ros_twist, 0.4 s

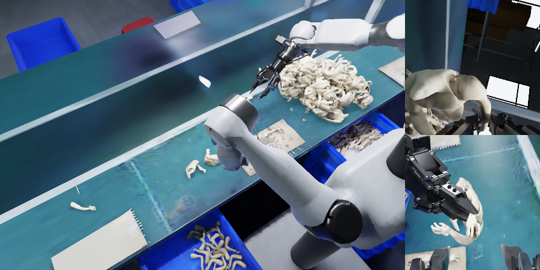R 554 -25 224, -12 78 -61, 98 1 -19, 54. L 552 25 225, 68 -73 -8, 25 12 96, 12. Camera -40 591 1137, 49 -29 -82, -53 -85 -2

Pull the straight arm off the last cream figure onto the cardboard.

right_twist: {linear: {x: 0.004, y: 0.079, z: -0.038}, angular: {x: 0.56, y: -0.01, z: 0.17}}
right_gripper: {position: 0.045}
left_twist: {linear: {x: 0.000, y: 0.000, z: 0.000}, angular: {x: 0.00, y: 0.00, z: 0.00}}
left_gripper: {position: 0.000}
